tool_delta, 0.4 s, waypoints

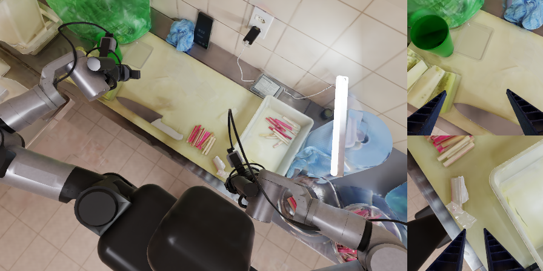R 122 881 75, -16 94 30, 89 1 45, 31. L -300 802 454, 5 83 56, 100 0 -9, 101. Camera 962, 0 97 25, 100 0 0

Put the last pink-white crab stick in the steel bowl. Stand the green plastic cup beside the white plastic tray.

R554463528499500500501 L572402545501502500503
